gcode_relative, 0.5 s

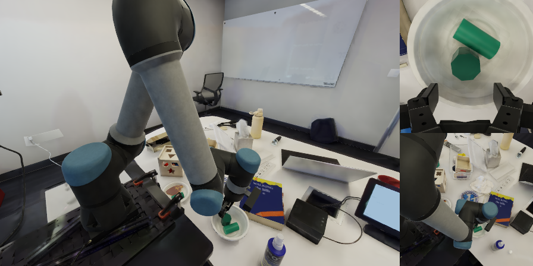R 346 -236 98, -2 21 -98, -99 -11 0, 59. Camera -24 -466 663, 63 63 -45, 70 -71 -2

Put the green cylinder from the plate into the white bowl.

G91 G1 X6.0 Y45.1 Z-8.7 A-3.3 B0.6 C9.9 S59.4
